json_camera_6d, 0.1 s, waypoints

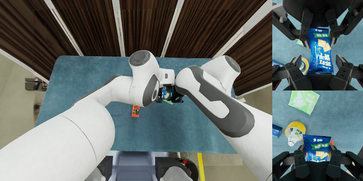R 179 20 669, -39 32 86, 1 94 -35, 47. L 134 10 658, 38 34 86, -8 94 -33, 74. Camera 848, 0 -34 -94
{"right": {"position": [0.179, 0.020, 0.669], "rotation": [0.920, 0.130, 0.369, 0.007, 0.938, -0.348], "gripper": 0.047}, "left": {"position": [0.134, 0.010, 0.658], "rotation": [0.922, -0.054, -0.384, -0.084, 0.939, -0.335], "gripper": 0.074}}

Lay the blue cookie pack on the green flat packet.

{"right": {"position": [0.191, 0.018, 0.684], "rotation": [0.923, 0.128, 0.363, 0.006, 0.938, -0.345], "gripper": 0.048}, "left": {"position": [0.118, 0.001, 0.624], "rotation": [0.923, -0.055, -0.381, -0.088, 0.933, -0.348], "gripper": 0.075}}
